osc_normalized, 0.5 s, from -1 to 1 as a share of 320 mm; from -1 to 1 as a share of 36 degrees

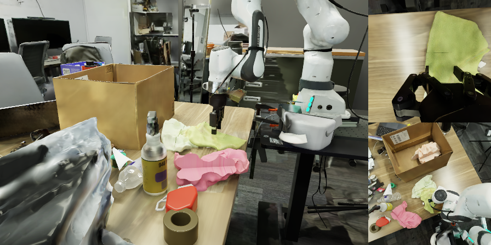R 382 196 34, 0 2 -100, 9 100 2, 62. Camera 204 1222 456, 28 -89 -35, -95 -30 0

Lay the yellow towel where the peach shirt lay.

[0.001, -0.001, 0.000, 0.003, 0.006, -0.002, 0.99]
